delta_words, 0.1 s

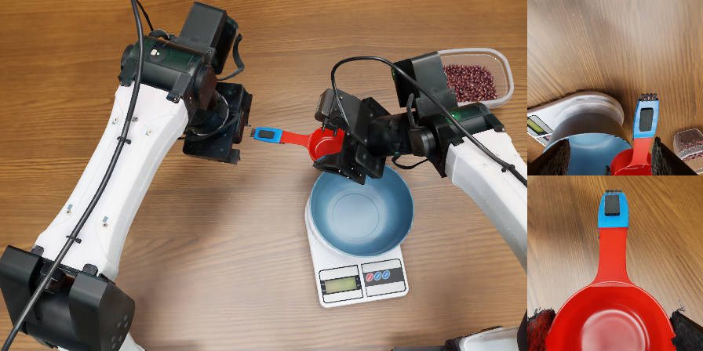R 90 742 304, -69 70 18, 25 0 97, 63. L -47 697 295, 28 96 8, 20 -14 97, 48. Camera 912, -1 95 33, 100 1 0

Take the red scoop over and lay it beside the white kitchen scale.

R right 46 down 3 near 10 tipnear 1 cw 5 close 7 L left 33 near 33 cw 1 open 1
